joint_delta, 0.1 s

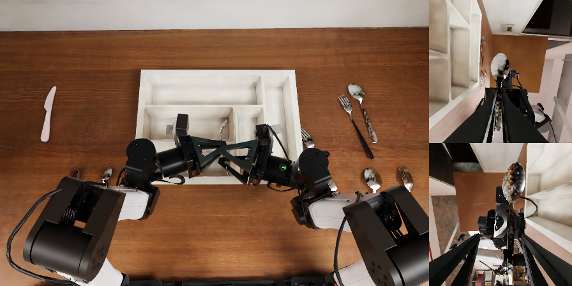R joints 21 96 22 74 -53 89, 281 2 172, 29 96 -1, -1 0 -100, 68. L joints -18 100 27 70 54 -88, 310 7 155, 31 -95 -4, 7 -2 100, 10. Camera 30 35 886, 37 -2 -93, -2 -100 1

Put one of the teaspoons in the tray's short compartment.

R500500500500500500501 L498487512498494503490
